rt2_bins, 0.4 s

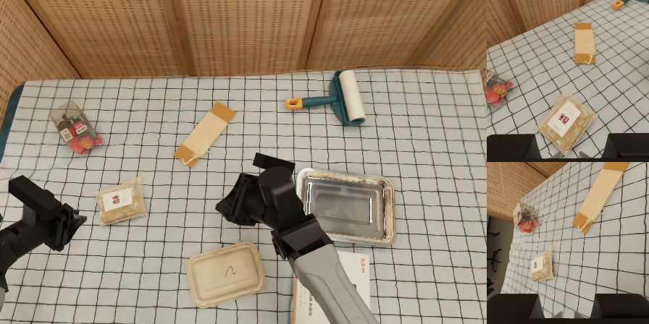R 420 40 146, 48 65 -59, 11 -71 -70, 14. L 393 346 155, 65 -39 -65, -53 -85 -3, 21. Camera 244 -14 871, 37 1 -93, 2 -100 -1

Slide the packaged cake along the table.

0 138 164 112 142 146 137 213 136 141 112 127 127 105 190
